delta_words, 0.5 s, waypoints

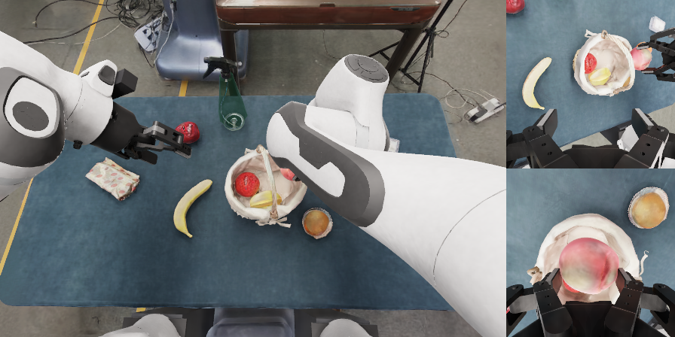R 79 644 288, -24 97 -4, 30 4 -95, 63. L -177 491 240, 47 88 2, 88 -47 -8, 85. Camera 852, -3 92 39, 100 3 0

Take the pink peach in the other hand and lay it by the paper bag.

R left 10 up 93 near 20 tipnear 3 cw 4 tipleft 10 close 40 L right 63 up 5 near 1 tipnear 3 ccw 4 tipright 17
